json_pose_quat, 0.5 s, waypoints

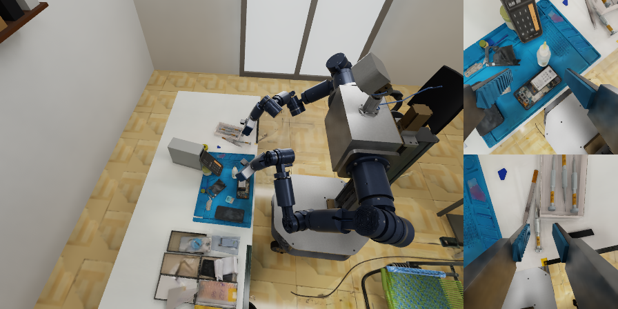R 471 -279 84, 34 -8 -94, -21 -98 1, 31. L 451 37 136, 38 -30 -87, -62 -79 0, 70. Camera 420 710 1197, 7 -59 -80, -99 -12 -1
{"right": {"position": [0.471, -0.279, 0.084], "rotation": [0.021, 0.979, -0.105, 0.176], "gripper": 0.031}, "left": {"position": [0.451, 0.037, 0.136], "rotation": [0.083, 0.915, -0.315, 0.238], "gripper": 0.070}}

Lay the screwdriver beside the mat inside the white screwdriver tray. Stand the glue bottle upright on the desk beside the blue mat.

{"right": {"position": [0.471, -0.279, 0.078], "rotation": [0.022, 0.979, -0.105, 0.175], "gripper": 0.030}, "left": {"position": [0.454, 0.021, 0.137], "rotation": [0.084, 0.909, -0.329, 0.243]}}
